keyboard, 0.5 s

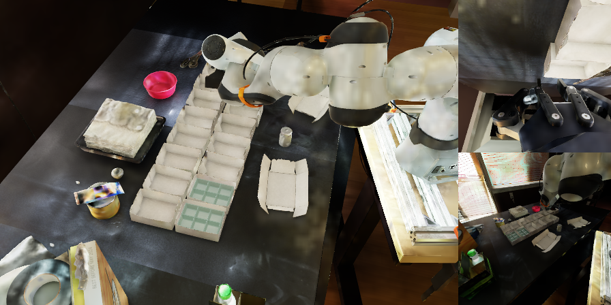R 19 832 1131, 18 70 70, -97 4 22, 36. Camera 916, 0 76 65, 100 0 0

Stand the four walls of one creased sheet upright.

> d140 r3 s13 k21 q26 l12 z12
